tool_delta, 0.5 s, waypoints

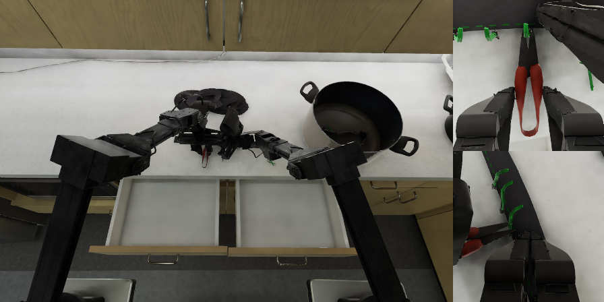R -43 750 440, -76 56 32, 39 1 92, 0. L -69 739 381, 13 99 -2, 99 -13 -9, 24. Camera 766, 1 89 46, 100 -1 0

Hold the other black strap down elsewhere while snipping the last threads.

R493497501501498500500 L501500500500500500478
